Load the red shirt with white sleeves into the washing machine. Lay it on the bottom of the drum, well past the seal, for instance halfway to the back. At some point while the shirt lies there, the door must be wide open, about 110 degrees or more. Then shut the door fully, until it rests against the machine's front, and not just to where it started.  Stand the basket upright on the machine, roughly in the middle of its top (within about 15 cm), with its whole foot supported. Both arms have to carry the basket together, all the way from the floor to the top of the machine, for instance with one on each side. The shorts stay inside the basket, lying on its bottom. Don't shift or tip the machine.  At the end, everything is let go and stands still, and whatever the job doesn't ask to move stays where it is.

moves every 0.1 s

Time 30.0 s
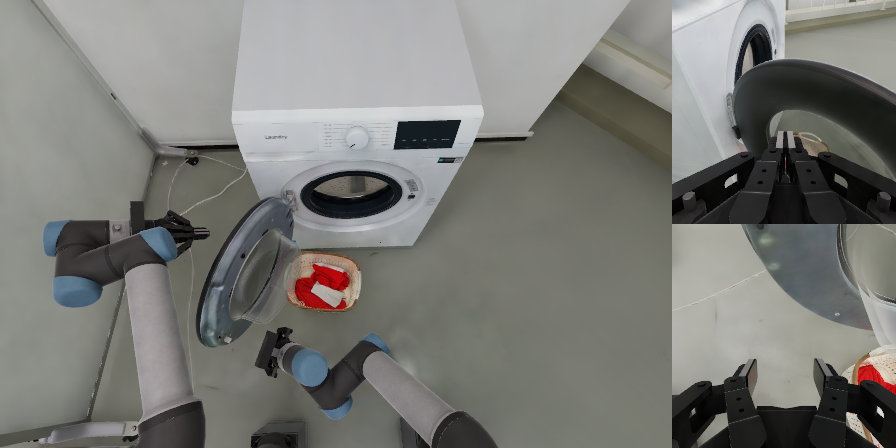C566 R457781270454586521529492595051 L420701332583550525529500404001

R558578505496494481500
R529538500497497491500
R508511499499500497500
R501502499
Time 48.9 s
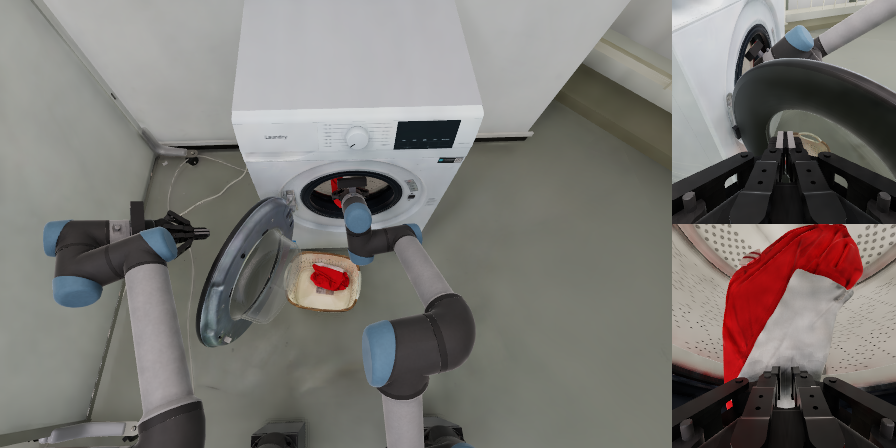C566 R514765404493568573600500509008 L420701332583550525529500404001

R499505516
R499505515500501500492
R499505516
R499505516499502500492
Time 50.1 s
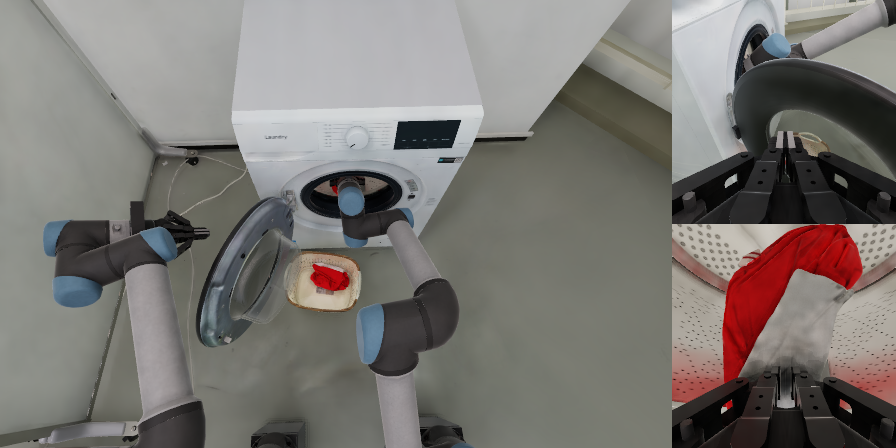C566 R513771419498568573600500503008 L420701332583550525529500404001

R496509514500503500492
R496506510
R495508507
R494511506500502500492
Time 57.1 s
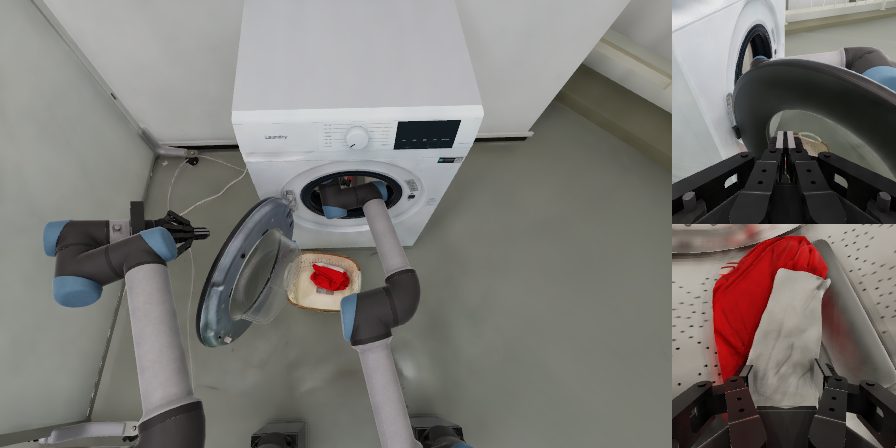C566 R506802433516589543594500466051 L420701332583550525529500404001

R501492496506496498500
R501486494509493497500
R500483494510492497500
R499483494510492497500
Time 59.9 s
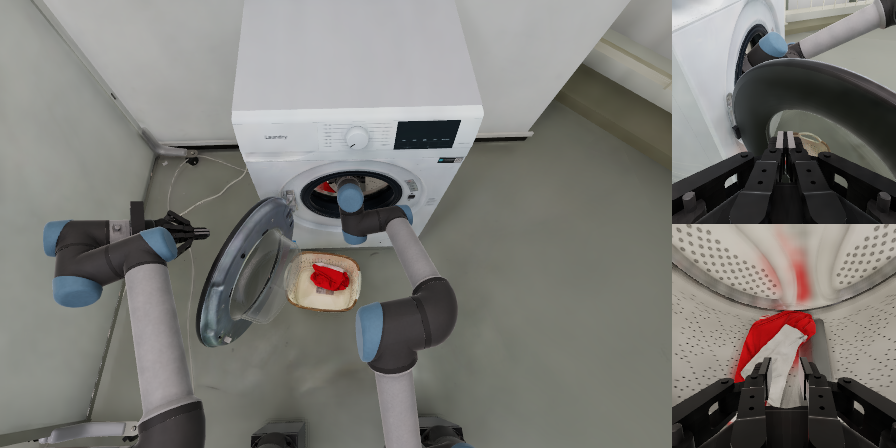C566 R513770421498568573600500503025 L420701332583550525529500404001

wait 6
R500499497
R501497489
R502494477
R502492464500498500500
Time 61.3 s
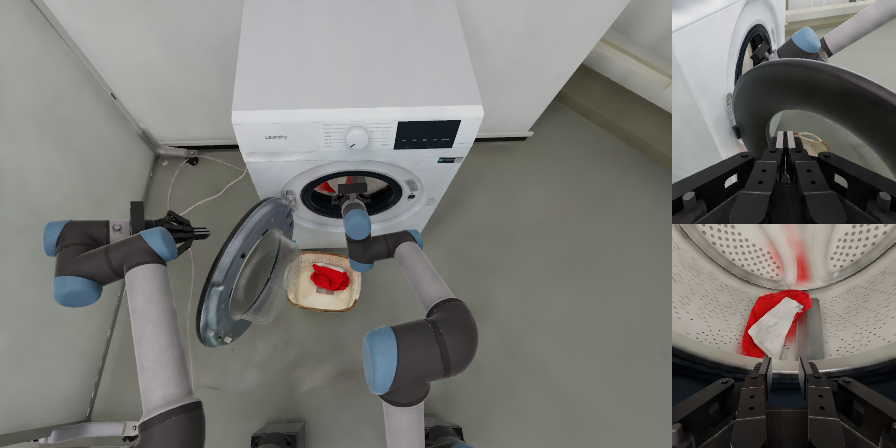C566 R516765394495568573600500507025 L420701332583550525529500404001

R507491422501497500500
R507494420500496500500
R507496422501497500500
R506498428501497500500
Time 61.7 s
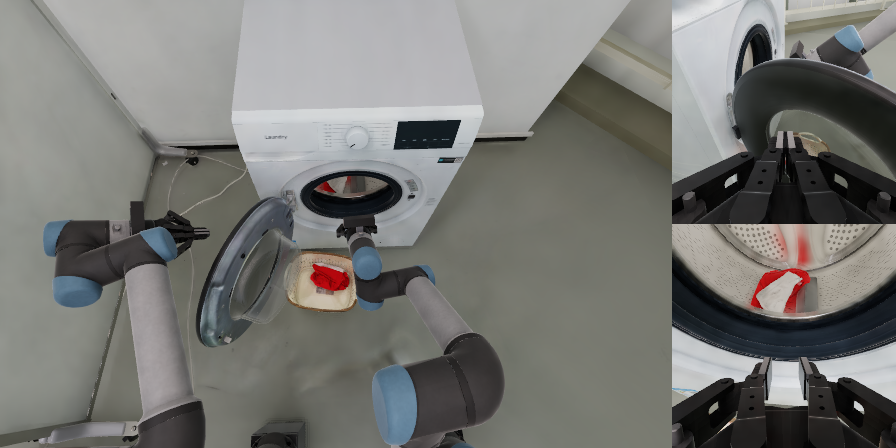C566 R519763366492567574599500511025 L420701332583550525529500404001

R506499438
R504500452500498500500
R502501470
R500501486
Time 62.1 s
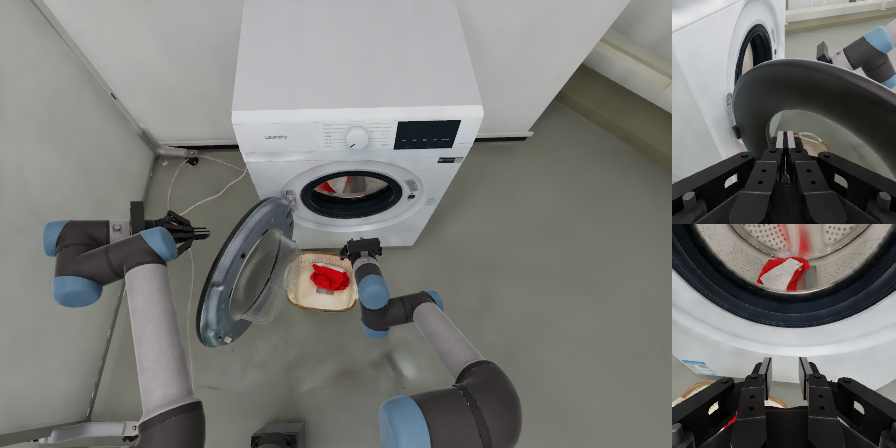C566 R521763350491567574599500513025 L420701332583550525529500404001

R499501496
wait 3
R499502501500500501500
R500508505500501505500
R502516511501503510500
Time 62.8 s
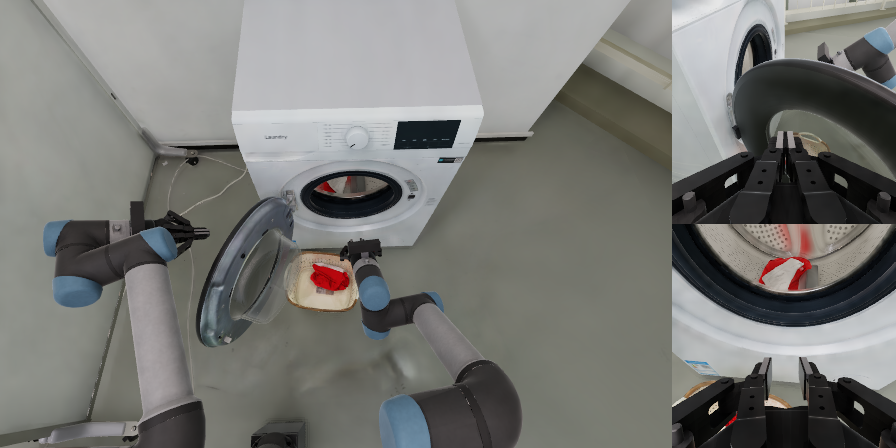C566 R521764351488566574599503513025 L420701332583550525529500404001

R506526517501506515500
R509534520502508519500
R512541521502509523500
R515545520502509526500
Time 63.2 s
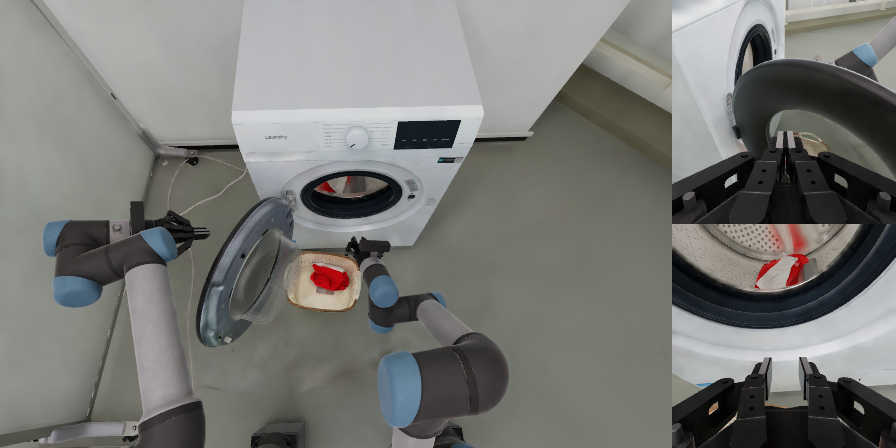C566 R524776357480560577596527504025 L420701332583550525529500404001

R517548517501509529500
R520551512501509531500
R521553504501508532500
R522553496501508532500
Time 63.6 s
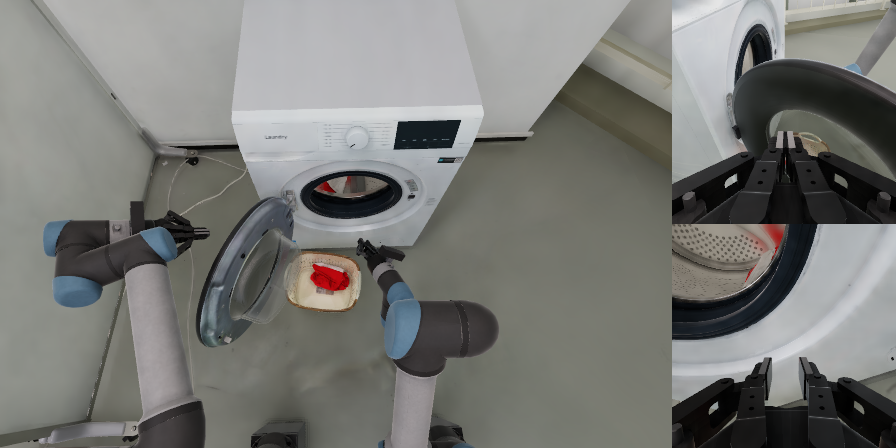C566 R530793360467549581579562495025 L420701332583550525529500404001

R522552487500506532500
R521551479499505532500
R518547471498503531500
R514544465498503529500
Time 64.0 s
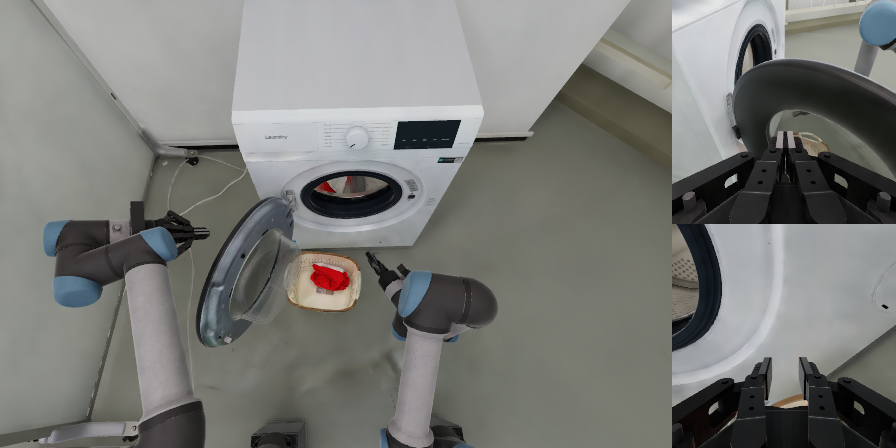C566 R537810352454534582548587491025 L420701332583550525529500404001

R511539460498501526500
R507535458498500523500
R504530459497499520500
R501526462497499517500
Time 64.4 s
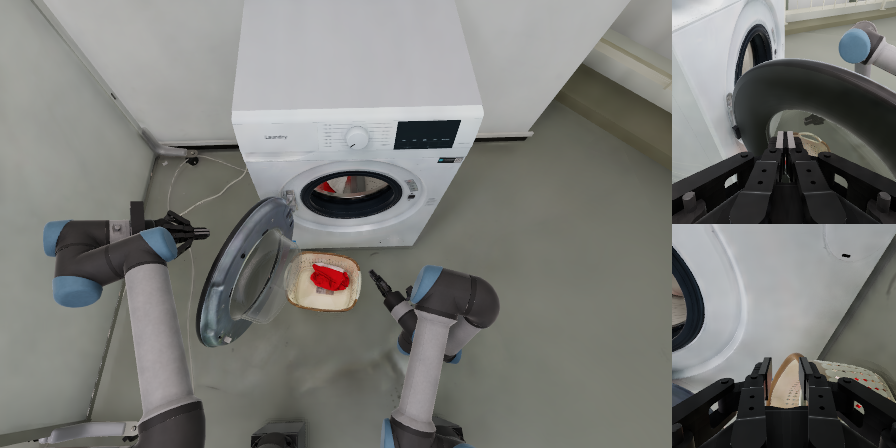C566 R539821338446522581522597488025 L420701332583550525529500404001

R501520467497499514500
R500515474498500510500
R500510483499500506500
R500506492
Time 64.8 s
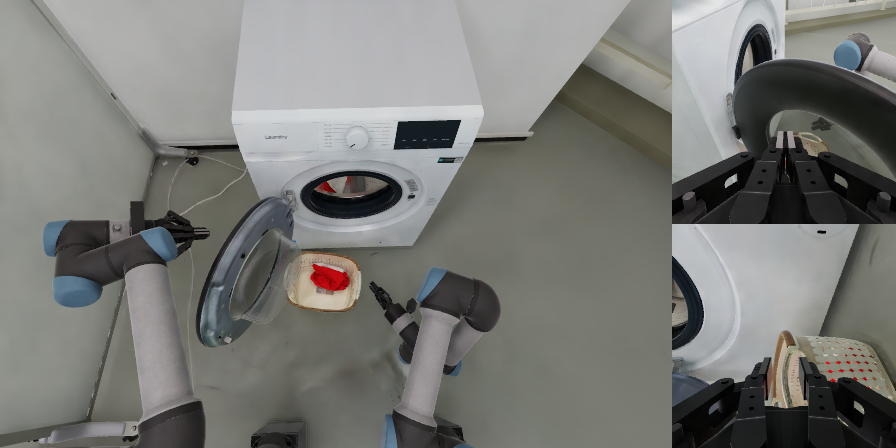C566 R538826329443517580511598486025 L420701332583550525529500404001

R501503498
R501502500
R501502500
R501502500
R501502500
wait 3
L505500497
L510500495
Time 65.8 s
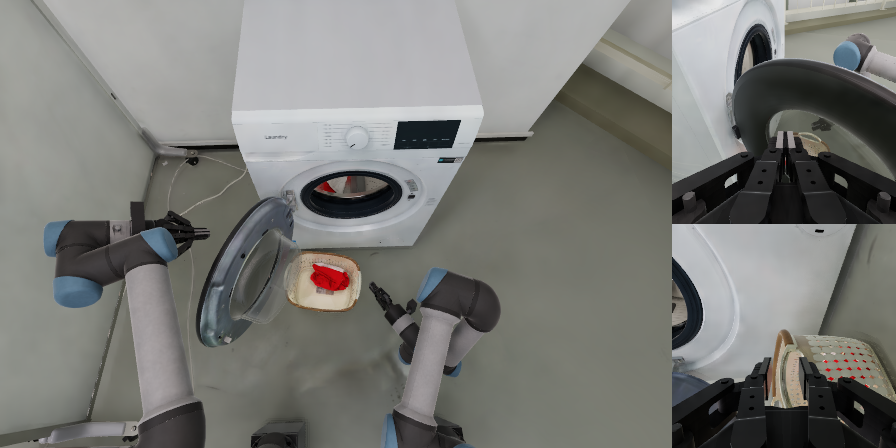C566 R539826329443517580510598486025 L420701331583550525529500404001

L515500492
L516500492500499500499
L513499494
L513499494
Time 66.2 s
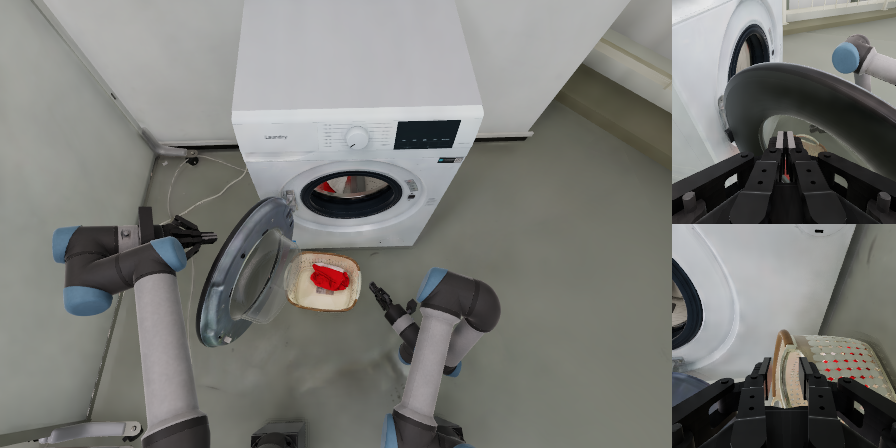C566 R539826329443517580510598486025 L425702329582550526530499405001

L513498494501499500499
L516499492501498500499
L516499493
L517499492500498500499
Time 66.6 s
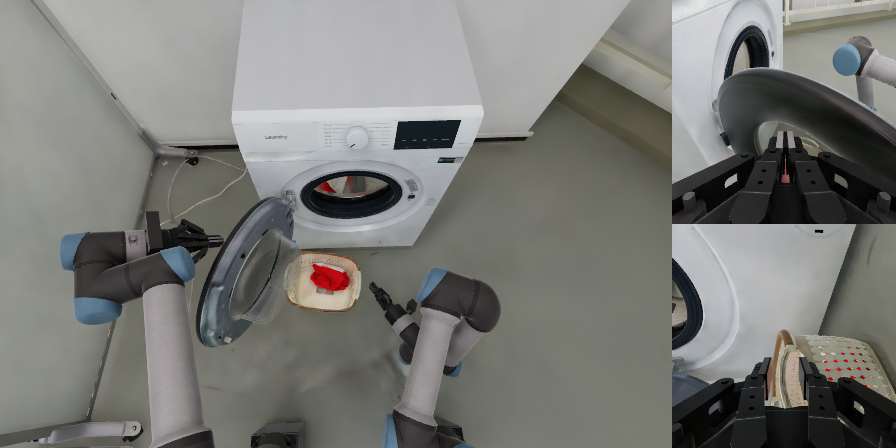C566 R539826329443517580510598486025 L430702326582550528532500405001

L517499492
L517498492
L515499494500499499499
L515499494500497499499
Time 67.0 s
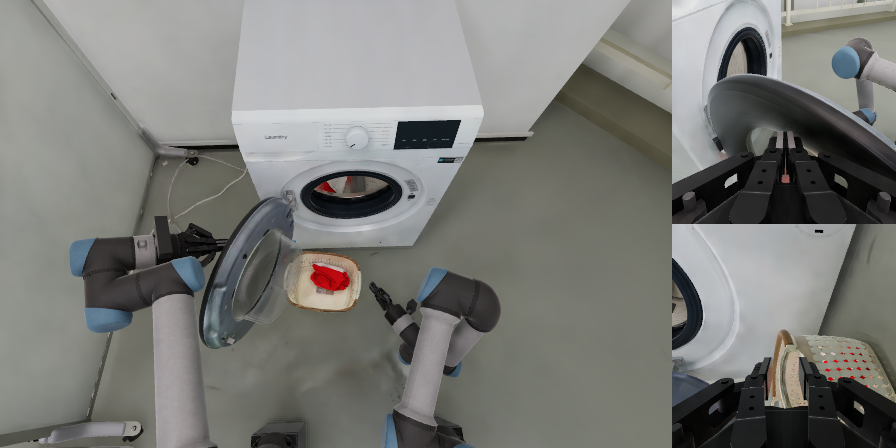C566 R539826329443517580510598486025 L435702324581550529534500406001

L515499494500496500499
L517498493500496500499
L517498493500497500499
L518498493500496500499
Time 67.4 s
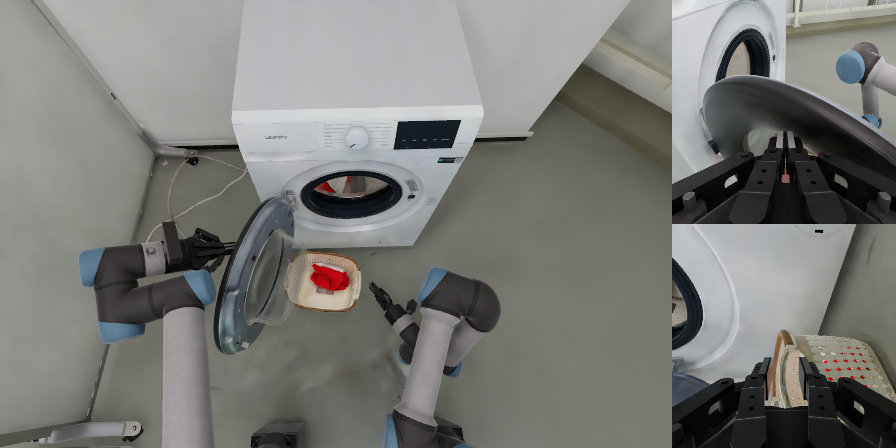C566 R539826329443517580510598486025 L440702322580550533539499408001

L517498494500496500499
L517499494500496500499
L516499494501497500499
L517499495501497500499
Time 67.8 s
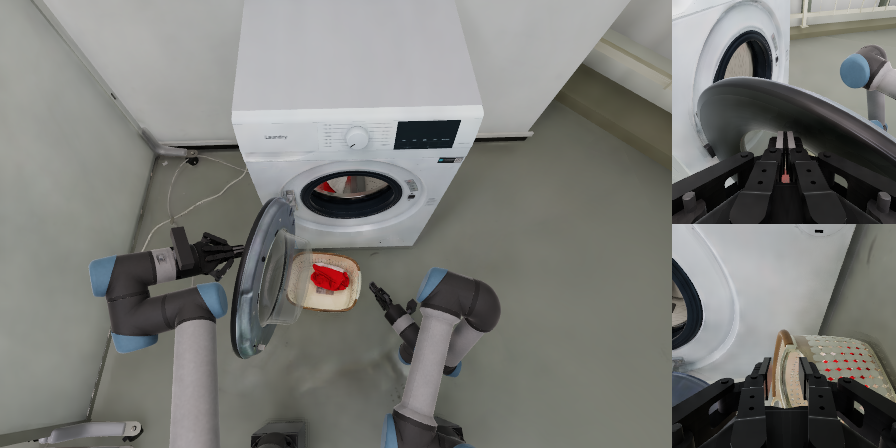C566 R539826329443517580510598486025 L446702320578550538544500410001

L517499496500496500499
L517499496500496500499
L517499496500495500499
L518499496500496500499
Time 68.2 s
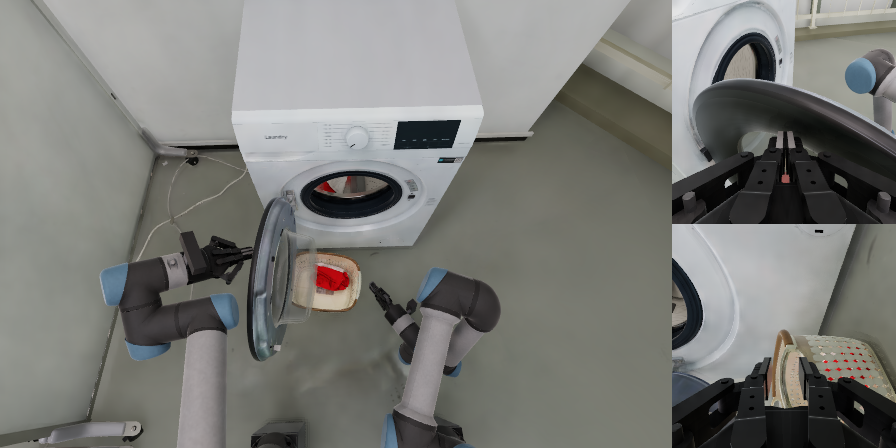C566 R539826329443517580510598486025 L451702319576550542549500413001

L518500497500496500499
L518500497500496500499
L516500497500496500499
L517499497500496500499
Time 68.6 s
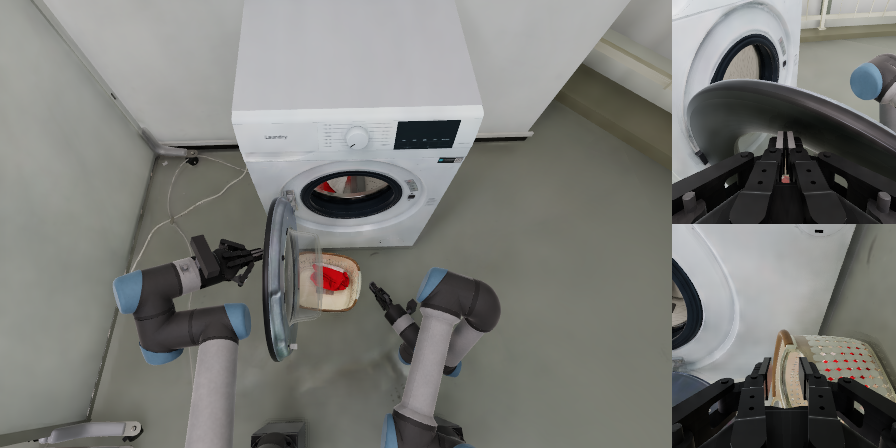C566 R539826329443517580510598486025 L457702318573550546553500415001

L517499499500496500499
L518499499500495500499
L518499500500496500499
L518499499500496500499
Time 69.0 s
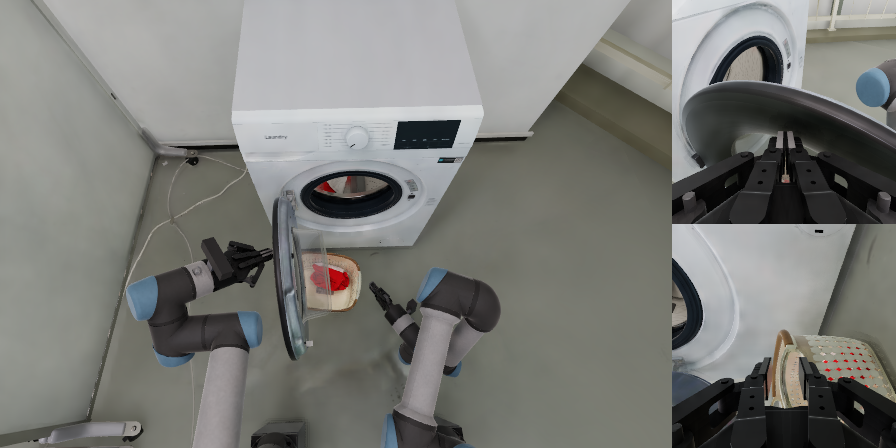C566 R539826329443517580510598486025 L463702319570550550558500419001

L518499500500496500499
L517499500500495500499
L516499500501496500499
L516500501501496500499
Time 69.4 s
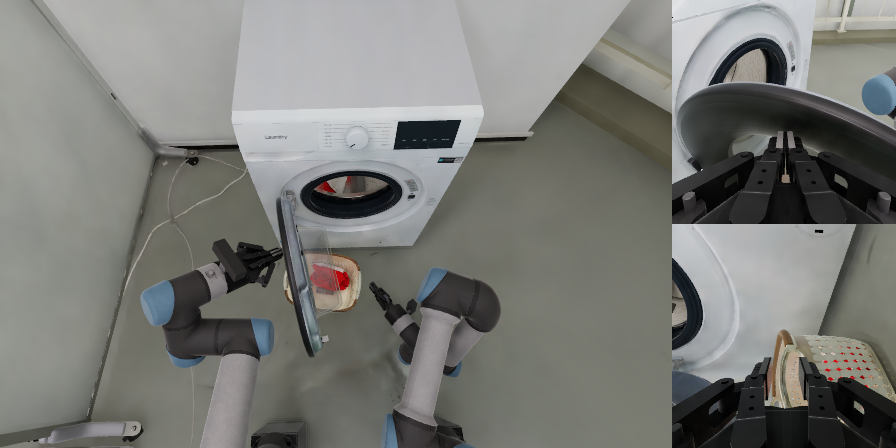C566 R539826329443517580510598486025 L468702319567550554563500422001

L517500502500496500499
L518500503500496500499
L518499502500496500499
L517499502500496500499
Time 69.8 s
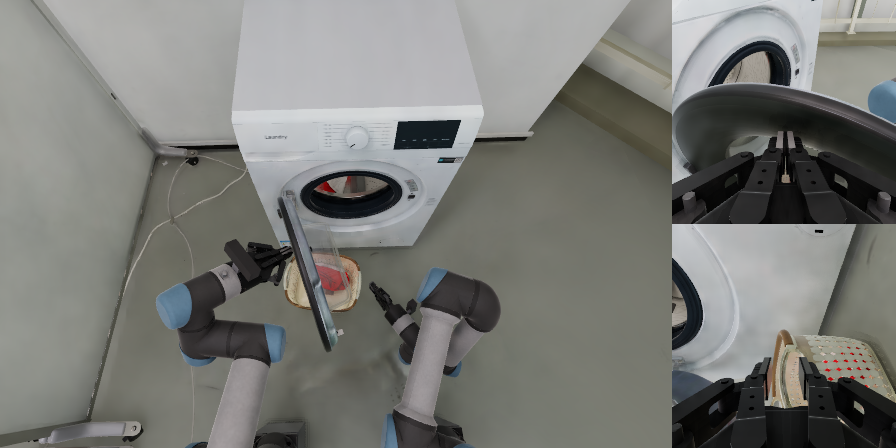C566 R539826329443517580510598486025 L474702320564550558567500426001

L517499503500495500499
L517499503500495500499
L516499503500496500499
L515499503500497500499
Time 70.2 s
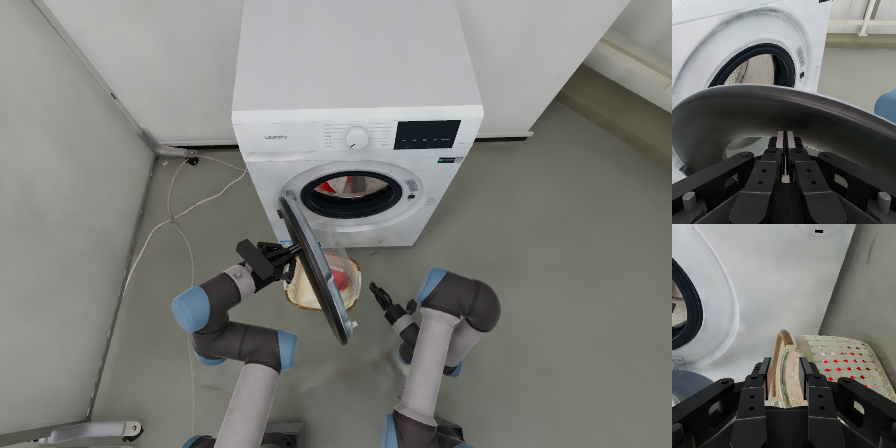C566 R539826329443517580510598486025 L480702322561551561571500430001

L515500505501496500499
L516500506501496500499
L517500506500495500499
L516499506500496500499
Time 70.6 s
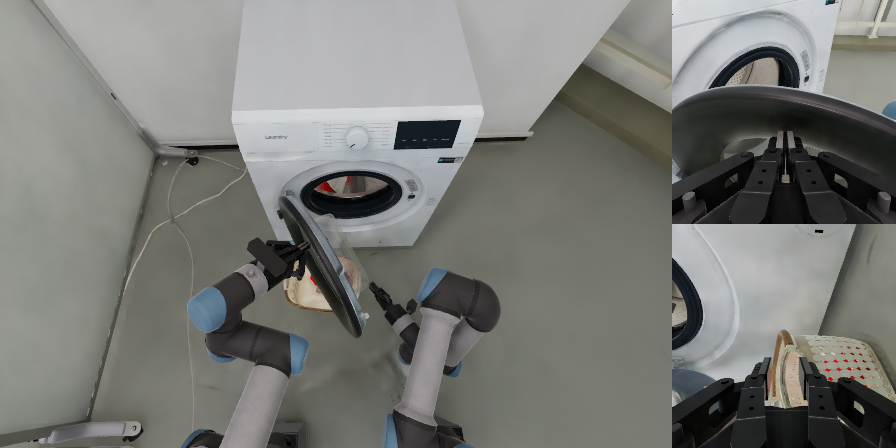C566 R539826329443517580510598486025 L485702324557550565575500434001

L517499507500495499499
L517499506500496499499
L516500506500496500499
L515500506500497500499
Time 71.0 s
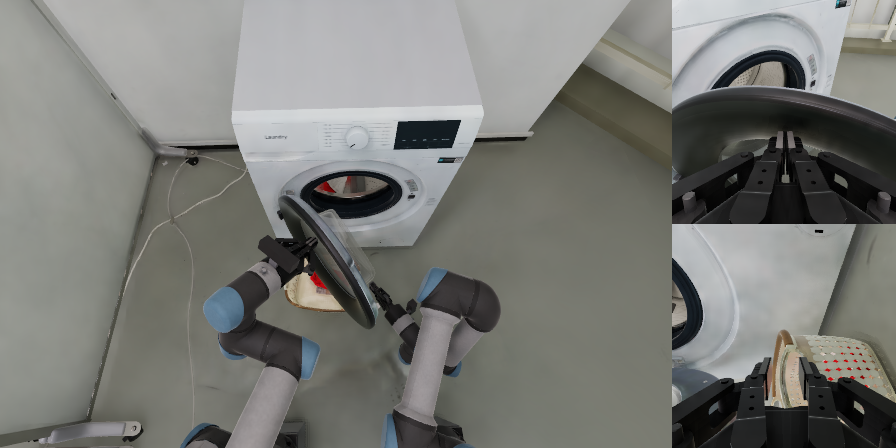C566 R539826329443517580510598486025 L489702327553550569579500439001

L516500508500497500499
L517500509500497499499
L517500509500496500499
L517500509500496500499
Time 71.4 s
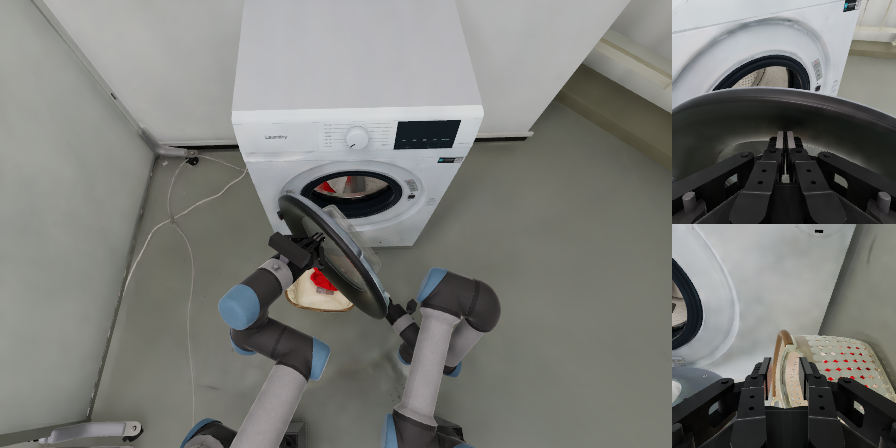C566 R539826329443517580510598486025 L494702330549550571582500443001

L517500509500496500499
L518500509500497499499
L517500508500497499499
L516500509499497500499
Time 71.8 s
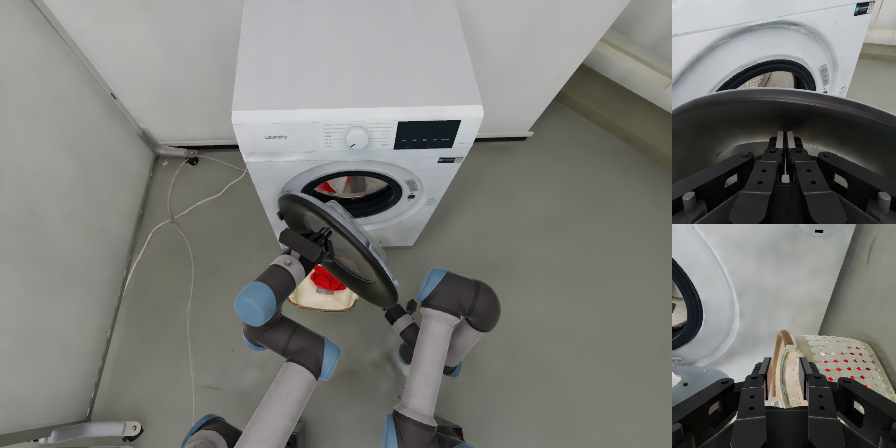C566 R539826329443517580510598486025 L498702334545550574586500448001

L516500510500497500499
L517500511500497500499
L517500511500497500499
L516500511499497500499
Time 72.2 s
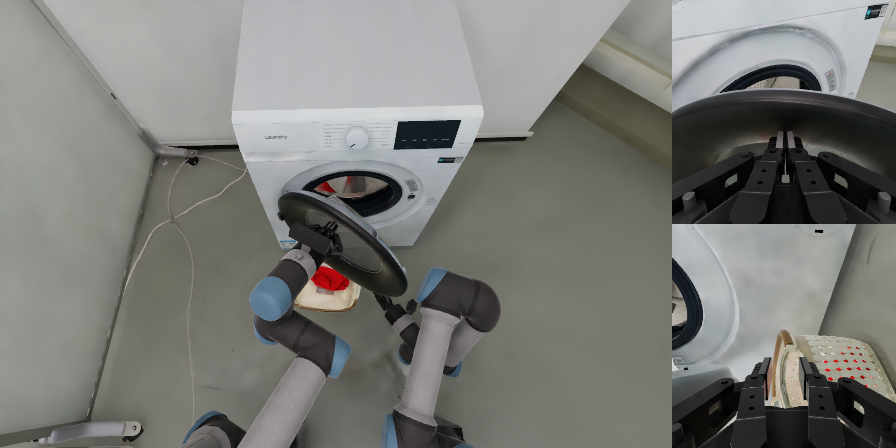C566 R539826329443517580510598486025 L502702338540550577588500453001

L516500511500497499499
L517500511500496499499
L516500510500497500499
L515500511499497500499
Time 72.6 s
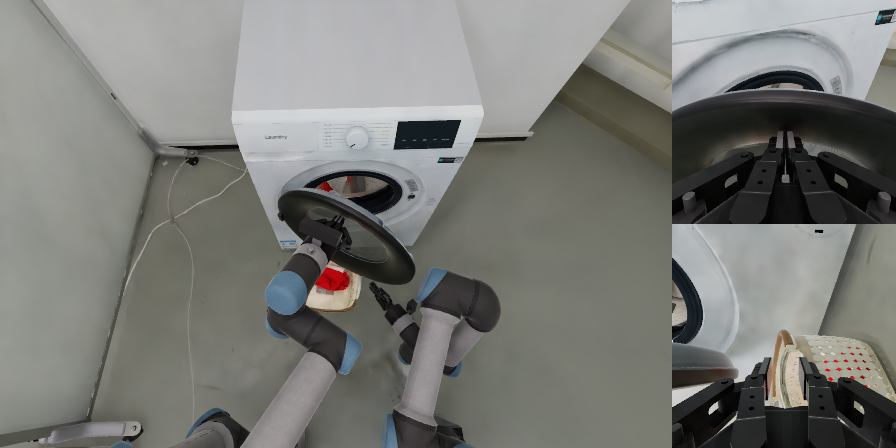C566 R539826329443517580510598486025 L506702343536550579591500458001

L512500512500497500499
L512500514500496500499
L511500514500496500499
L511500515500495500499
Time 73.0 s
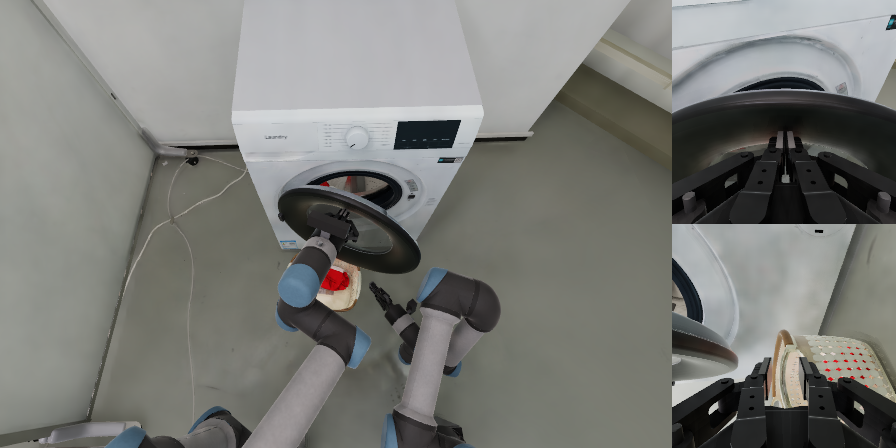C566 R539826329443517580510598486025 L509702348532550580593500463001

L510500514500495500499
L510500514500495500499
L509501513500496500499
L509501514500496500499
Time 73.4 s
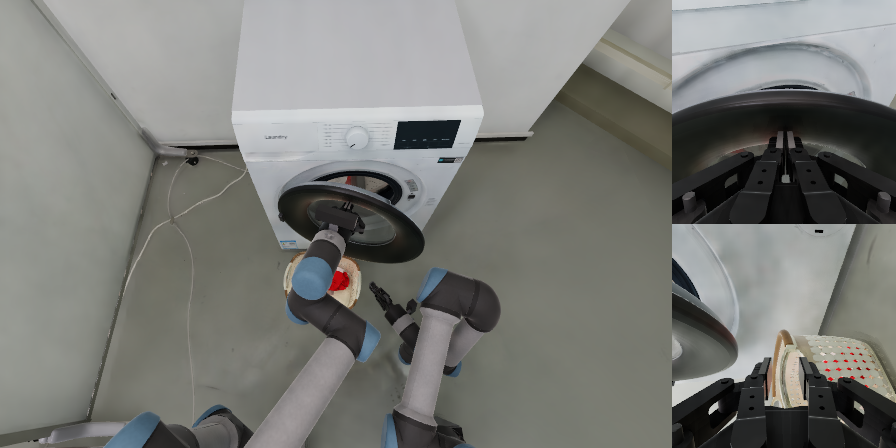C566 R539826329443517580510598486025 L512702353527550582595500469001

L508501515500496500499
L508500516500496500499
L507500514500496500499
L506500513500496500499
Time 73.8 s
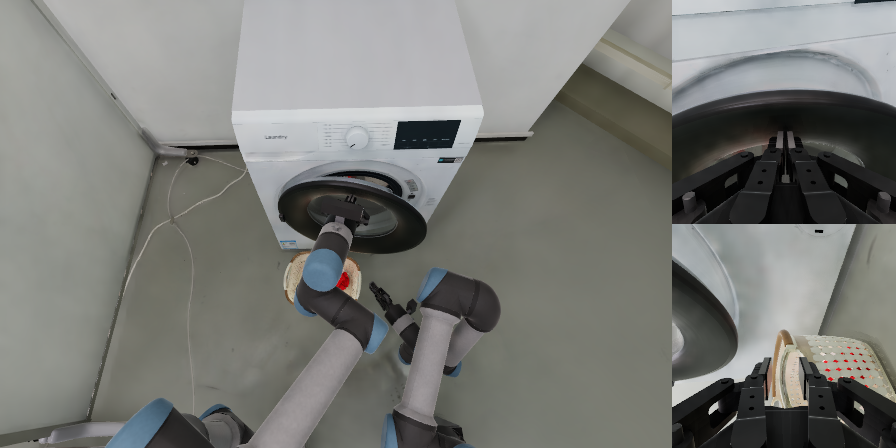C566 R539826329443517580510598486025 L514702358523550584597500474001

L506500511500496500499
L506500511500497500499
L505501509500497500499
L504501509
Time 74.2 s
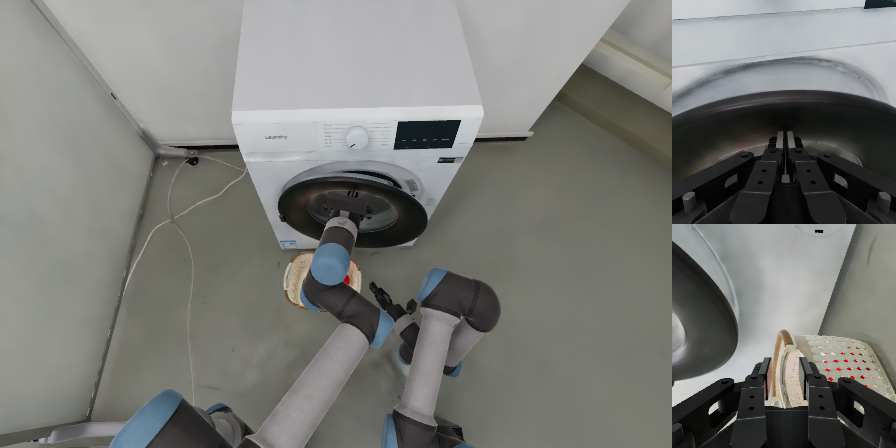C566 R539826329443517580510598486025 L515702362519550585598500478001

L504501508499498500499
L504500507
L503501506500498500499
L503501505
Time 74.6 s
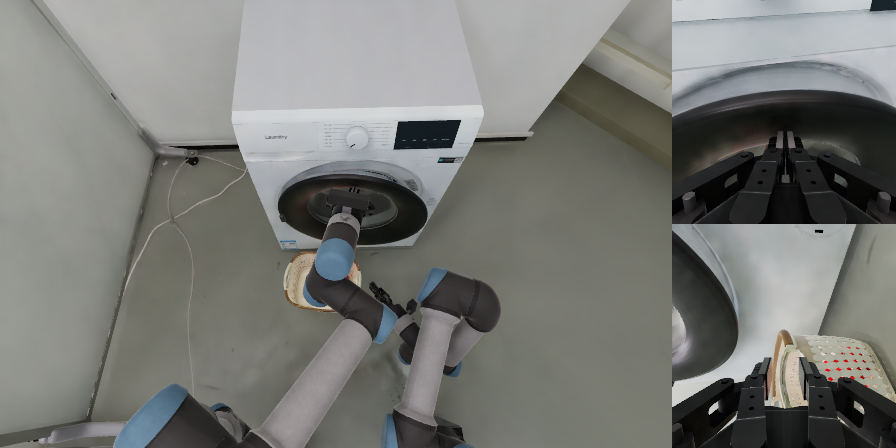C566 R539826329443517580510598486025 L515702364517550585598500480001

L502501505500498500499
L502500505
L502500505500498500499
L502500505
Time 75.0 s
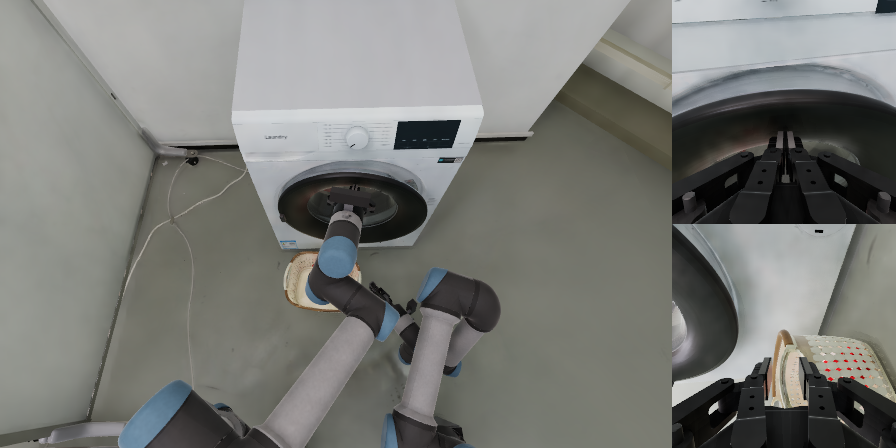C566 R539826329443517580510598486025 L516702366516550585598500482001

L502500504
L502500504500499500499
L502501504
L502501504
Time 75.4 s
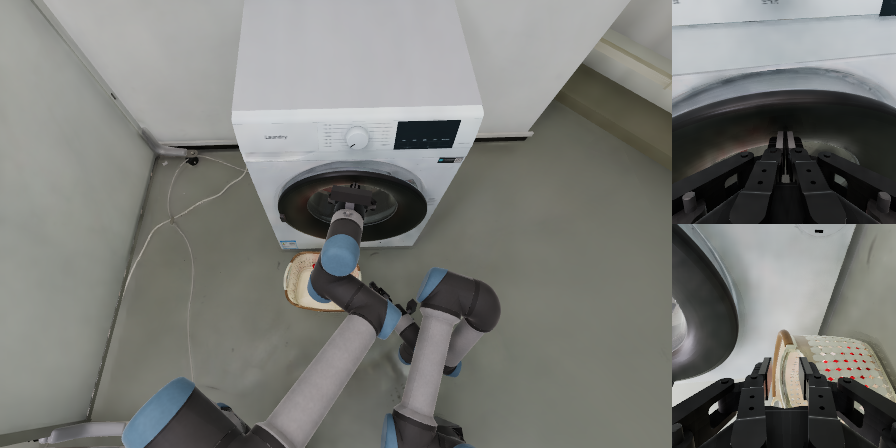C566 R539826329443517580510598486025 L516702367515550585599500483001

L502501503500499500499
L502500503
L501500503
L502501503
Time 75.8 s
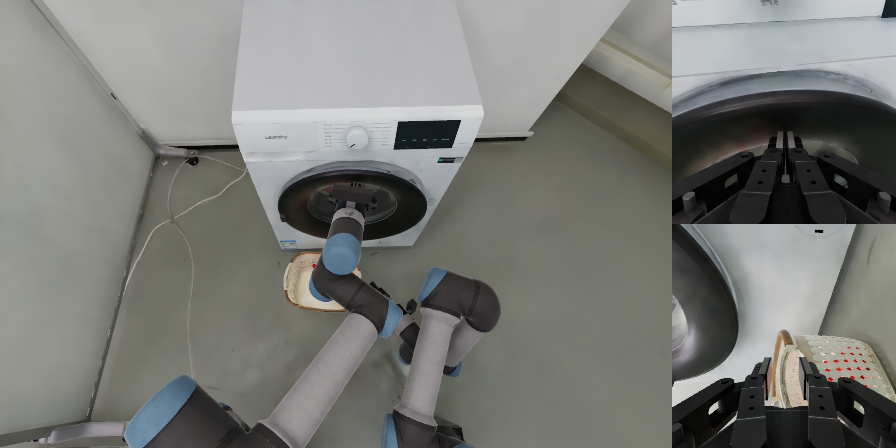C566 R539826329443517580510598486025 L516701368514550586599500484001

L501501503500499500499
L501501504
L501500504
L502500503499499500499
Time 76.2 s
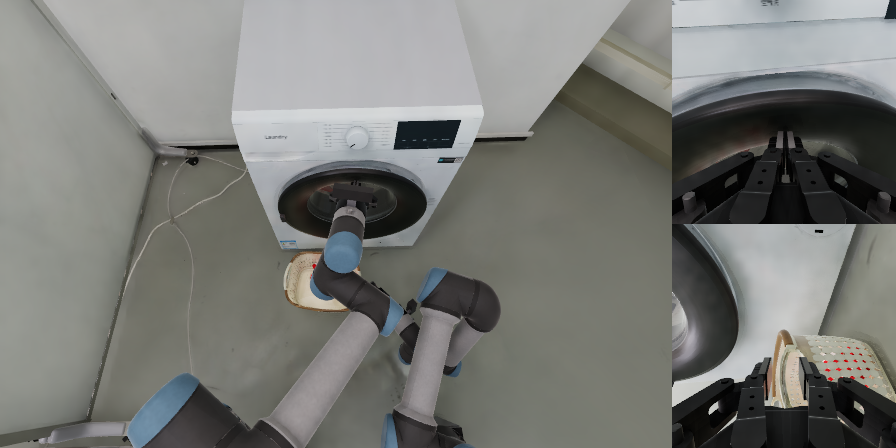C566 R539826329443517580510598486025 L517702369513550586599500485001

L501501502
hold
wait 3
L501500501
L501500502
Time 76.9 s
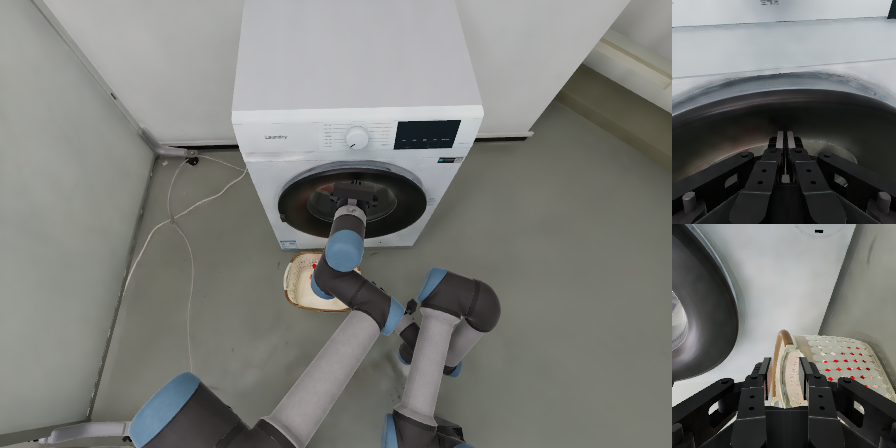C566 R539826329443517580510598486025 L517702369512550585599500486001

L500500503
L500500503
L500500503
hold
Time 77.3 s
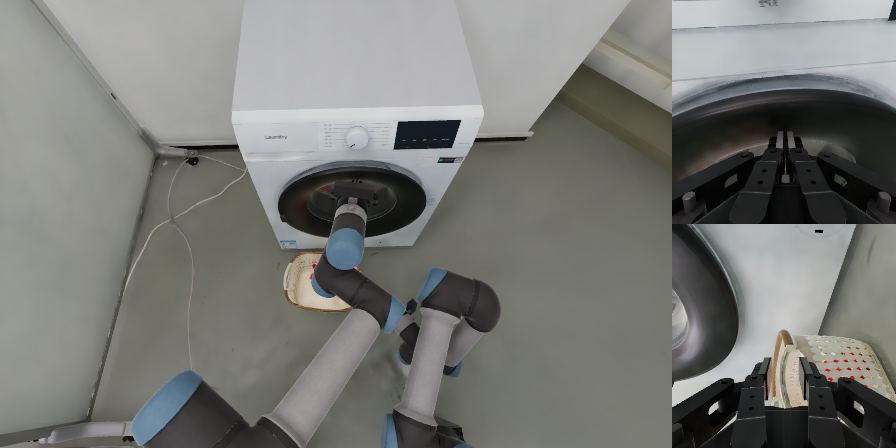C566 R539826329443517580510598486025 L517702370512550585599500486001

hold
hold
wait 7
L499495496500500500514
L499491492500500500506
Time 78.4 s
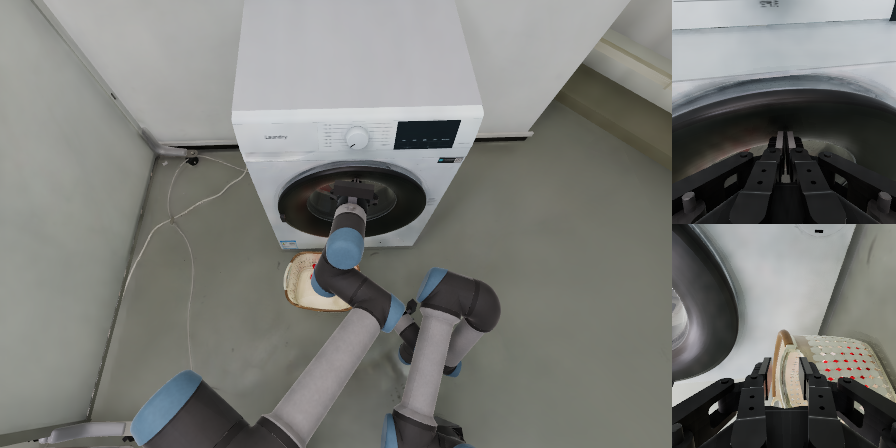C566 R539826329443517580510598486025 L517701370512551585599500486008

L498488490501500500506
L499488489501500500506
L499487488500500500512
L500486487500500500512
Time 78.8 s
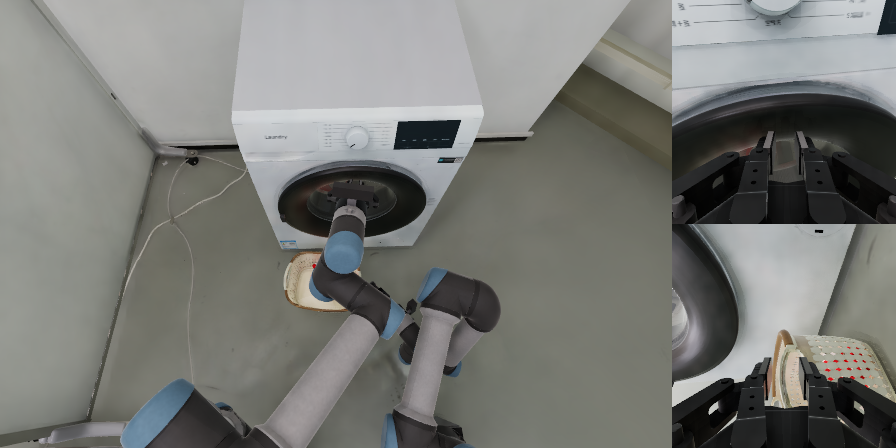C566 R539826329443517580510598486025 L516697366512550586599500486019

L500486487
L501488489
L500488489500500500506
L500488488500500500506
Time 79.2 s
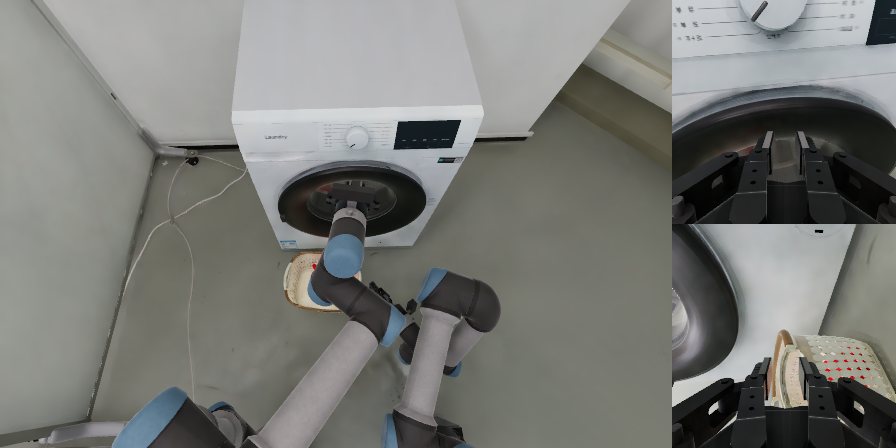C566 R539826329443517580510598486026 L516693363512550586599500486023

L500489489500501500506
L501494493
L501498497
L501499498
